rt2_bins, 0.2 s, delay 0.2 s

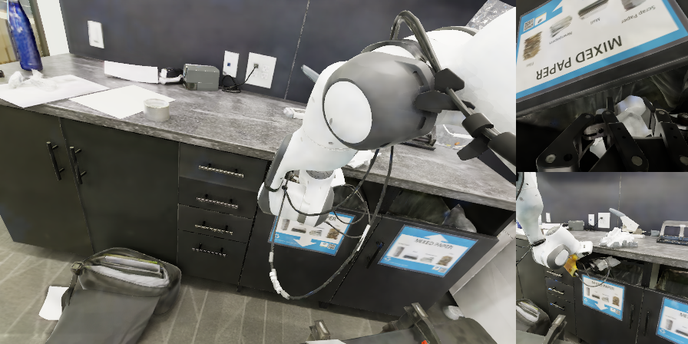R 690 -40 -147, 60 -37 -71, 63 76 14, 38. Camera 26 377 372, 80 -26 -54, -18 -97 18

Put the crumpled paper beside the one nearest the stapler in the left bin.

0 131 126 127 126 126 128 255
